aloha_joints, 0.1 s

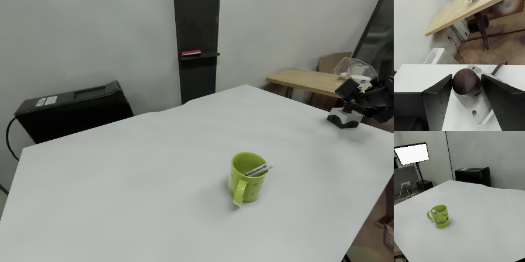R joints -45 143 98 12 5 38, 446 -470 90, 53 -65 -54, -83 -28 -48, 41. Camera 286 378 381, 69 -45 -56, -55 -83 -2
[-0.789, 2.497, 1.708, 0.213, 0.084, 0.662, 0.47]

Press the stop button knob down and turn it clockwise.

[-0.769, 2.514, 1.763, 0.115, 0.158, 0.746, 0.36]
